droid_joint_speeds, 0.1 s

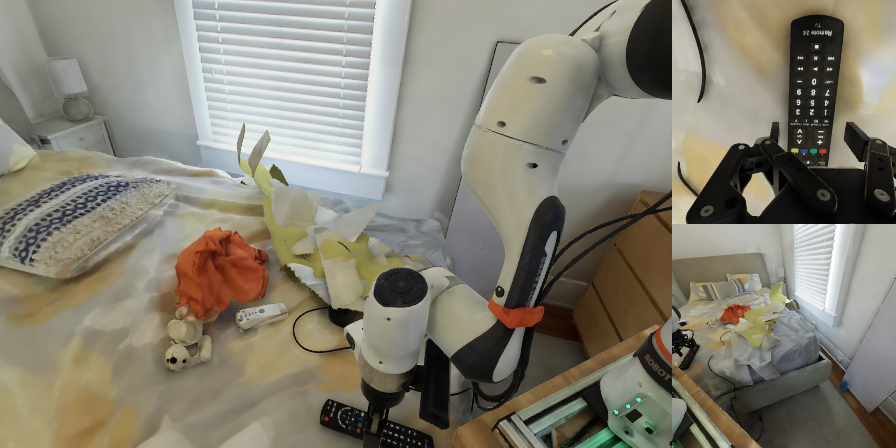R joints 39 36 18 -136 -43 165 47, 196 421 48, -2 0 -100, -75 66 1, 71. Camera -68 646 712, 75 -35 -56, -40 -91 4

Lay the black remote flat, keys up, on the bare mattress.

[0.06, 0.08, -0.07, 0.05, -0.05, 0.05, 0.04, 0.20]
